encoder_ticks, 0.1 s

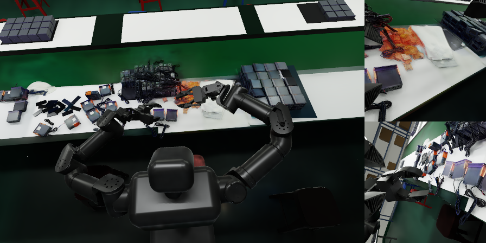R joints 61 -126 -62 -100 110 8 -44, 483 -47 306, 5 90 -43, -94 -10 -31, 38. L joints -57 58 -55 -119 3 15 -49, 498 71 189, 38 -67 -64, -69 25 -68, 59. Camera -140 -38 1232, 48 -2 -88, -8 -100 -2
2745,618,1343,908,3298,2136,1545,38,1401,2708,1426,695,2082,2223,1487,59

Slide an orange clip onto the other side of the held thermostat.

done
